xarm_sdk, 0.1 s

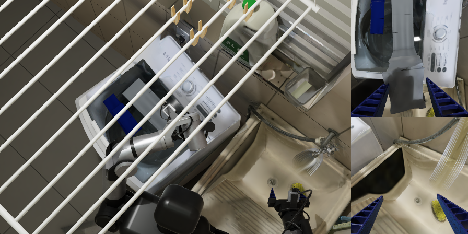R 339 -409 306, 73 33 -60, 38 -92 -3, 103. L 394 97 488, 25 28 -93, 91 -40 12, 67. Camera 14 -37 2201, 23 9 -97, 39 -92 0
right.set_servo_cartesian([339.0, -409.3, 306.1, -176.9, -53.2, 20.2])
right.set_gripper_position(850)
left.set_servo_cartesian([393.7, 97.0, 487.7, 172.7, -20.9, 68.9])
left.set_gripper_position(554)

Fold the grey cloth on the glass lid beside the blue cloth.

left.set_servo_cartesian([396.8, 103.2, 489.0, 172.8, -21.7, 69.4])
left.set_gripper_position(214)
